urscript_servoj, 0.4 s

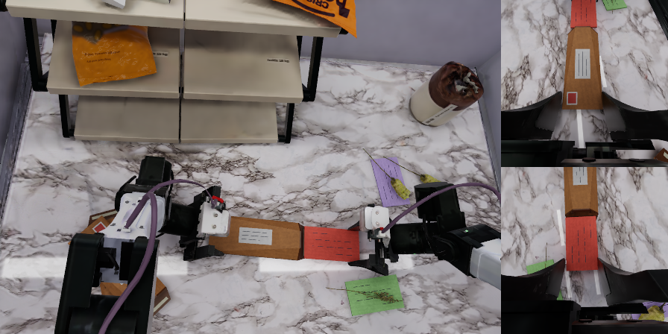R joints 12 96 47 -19 -47 -62, 286 -133 41, 8 78 -63, 99 -11 -1, 67. L joints -5 118 62 -34 67 90, 315 138 18, -9 -91 -40, -99 10 0, 80. Camera 144 210 858, 35 -15 -92, -3 -99 15
servoj([0.2138, 1.6797, 0.8149, -0.3312, -0.8287, -1.0871]) # right
rq_move(90) # right
servoj([-0.0907, 2.0592, 1.0789, -0.5932, 1.1672, 1.5760]) # left
rq_move(60) # left

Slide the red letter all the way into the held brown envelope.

servoj([0.2184, 1.7127, 0.8177, -0.3116, -0.8060, -1.0823]) # right
rq_move(117) # right
servoj([-0.0953, 2.0584, 1.0890, -0.5734, 1.1530, 1.5644]) # left
rq_move(91) # left
